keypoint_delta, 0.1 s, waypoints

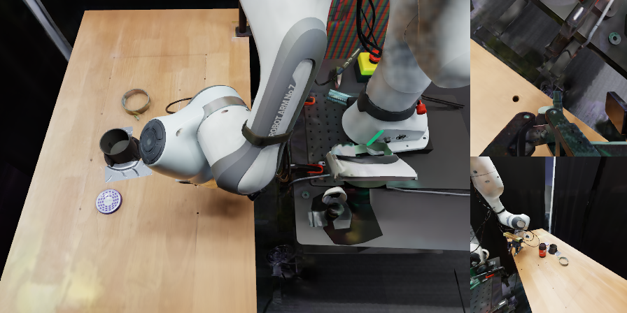R 40 686 267, 51 85 16, 57 -19 -80, 48. Camera 747, -1 90 44, 100 1 0

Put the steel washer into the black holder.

R544522488546470507516483507
